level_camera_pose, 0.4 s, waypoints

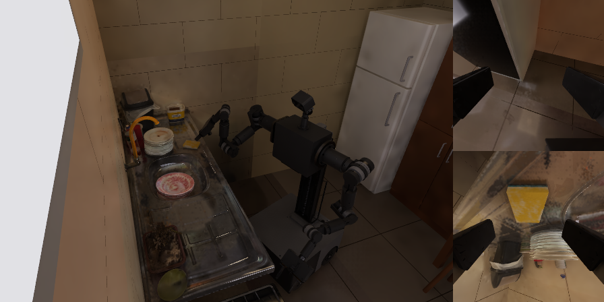R -191 1078 1766, -62 77 16, -24 0 -97, 85. L 304 1462 901, -58 68 -45, -61 0 79, 86. Base. Head -12 30. Camera 1175, 0 56 83, 100 0 0
R452769692438577516476500403085 L576865475442568455439500579086 B500500500 E500500

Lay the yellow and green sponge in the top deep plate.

R438789696438577517474500403086
